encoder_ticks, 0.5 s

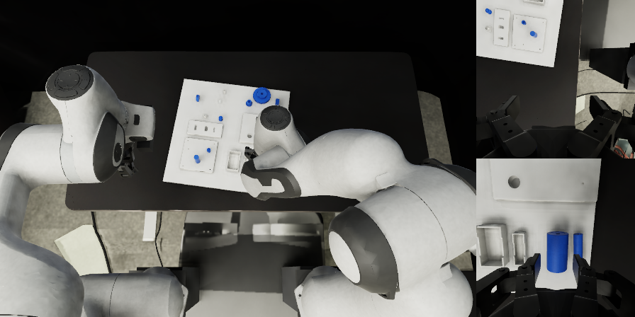R joints 0 7 23 -152 -8 158 -7, 383 -78 74, 0 -1 -100, -13 -99 1, 41. L joints 1 -42 0 -153 0 112 45, 329 255 327, 0 -1 -100, -100 -2 0, 85. Camera 62 6 1108, 31 0 -95, 0 -100 0
2044,2131,2308,316,1957,3850,1966,41,2055,1575,2052,309,2044,3317,2565,85

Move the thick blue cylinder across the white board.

2048,2151,2297,320,1935,3866,1981,40,2055,1575,2052,309,2044,3317,2565,85
